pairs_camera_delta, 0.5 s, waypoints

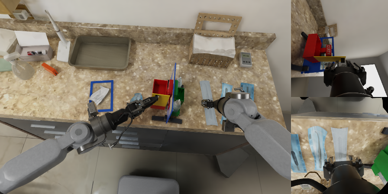R 316 23 888, 0 -8 100, -100 1 0, 63. L 37 8 664, 89 -43 17, 1 -35 -94, 29. Camera 821, 0 -43 -90

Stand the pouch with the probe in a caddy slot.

R: rotation rx=-0.2 ry=+0.1 rz=+0.1 grip=-63 | L: position x=+1 y=+0 z=+0 rotation rx=+0.0 ry=-0.2 rz=+0.1 grip=+1
